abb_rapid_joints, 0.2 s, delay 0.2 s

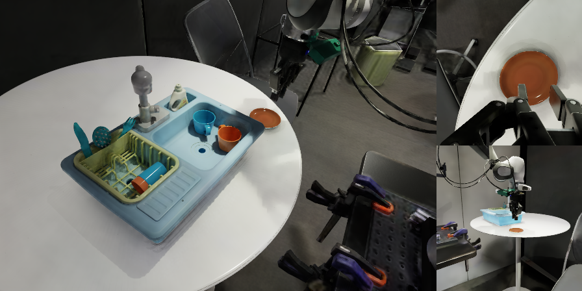R joints -39 21 10 -127 4 147 -20, 482 -261 100, 3 9 -100, 23 97 9, 28. Camera 338 432 524, 30 -66 -69, -87 -49 9
MoveAbsJ [-39.5,20.9,9.6,-127.1,4.3,147.4,-20.0], vmax, fine, tool0;
g_MoveTo 27.6;

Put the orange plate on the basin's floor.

MoveAbsJ [-43.4,28.2,10.4,-120.0,7.5,144.9,-25.3], vmax, fine, tool0;
g_MoveTo 27.7;
